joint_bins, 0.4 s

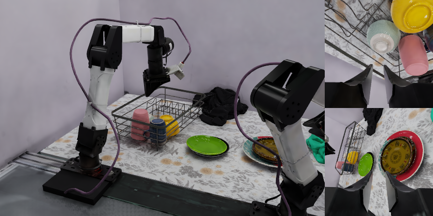R joints -46 62 34 -21 -70 4, 253 -338 181, 83 49 -26, 15 -65 -75, 26. L joints -13 108 103 -75 -4 45, 365 258 173, 17 2 -98, -83 -54 -16, 22. Camera -684 -224 579, 86 35 -38, 37 -93 0

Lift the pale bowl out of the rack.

128 128 128 128 128 128 74 136 144 137 127 130 118 61
